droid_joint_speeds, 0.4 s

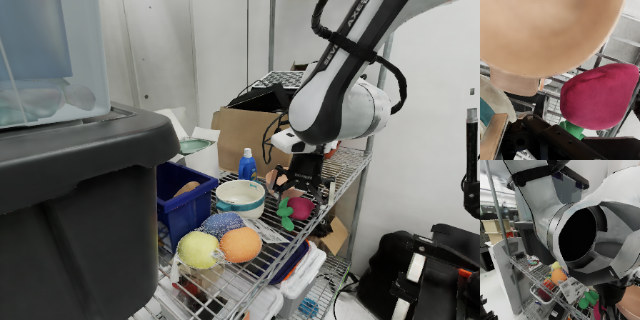R joints -15 44 2 -111 5 160 -132, 608 -134 16, 9 4 -100, -92 -39 -10, 84. Camera 344 340 360, 65 -67 -37, -72 -69 -1

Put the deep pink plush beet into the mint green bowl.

[-0.04, 0.00, 0.03, -0.01, -0.07, 0.01, 0.05, 0.00]
